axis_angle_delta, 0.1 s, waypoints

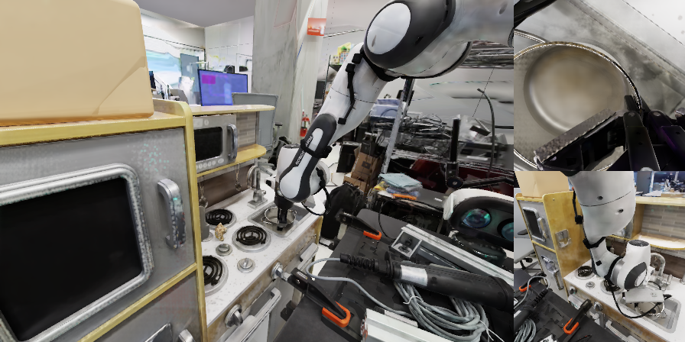R 600 -187 43, 7 -5 -100, -59 80 -9, 6. Camera 232 406 544, 60 -71 -36, -75 -66 5

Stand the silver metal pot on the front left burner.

position: 0.1 -0.1 -0.1; rotation: -0.75 -0.66 -0.03 0.7; gripper: 0.0
